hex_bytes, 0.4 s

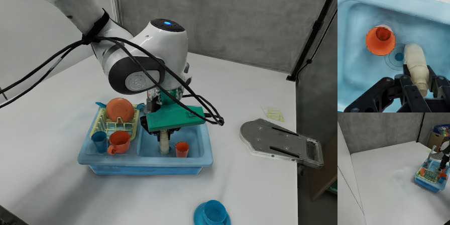R -7 460 433, -2 100 8, -98 0 -22, 28. Camera 566, 1 64 77, 100 -2 0

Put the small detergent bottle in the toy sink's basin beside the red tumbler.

7FE7FF7FD8037EF7FFFFF
